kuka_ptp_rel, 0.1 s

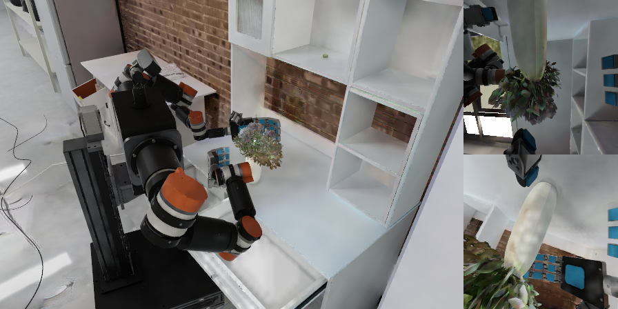R joints 147 -94 13 85 -131 34 -82, 375 -2 69, 98 -15 -14, -17 -97 -18, 139, tips -101 -35 149, -161 -197 129, -133 -217 126, -104 -235 124. L joints -140 -81 -8 94 47 -61 -11, 480 62 238, -27 -94 21, 86 -33 -39, 139, tips -104 37 147, -154 201 130, -124 216 130, -92 230 129. Camera -115 -1162 1019, 31 77 -56, 93 -37 0

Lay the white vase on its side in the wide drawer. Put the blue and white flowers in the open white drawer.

R: PTP_REL {A1 0.04, A2 -0.01, A3 0.02, A4 0.01, A5 0.07, A6 0.06, A7 0.00}
R: GRIP(141.7)
L: PTP_REL {A1 -0.02, A2 -0.43, A3 0.92, A4 -2.56, A5 7.13, A6 1.32, A7 -2.77}
L: GRIP(141.5)
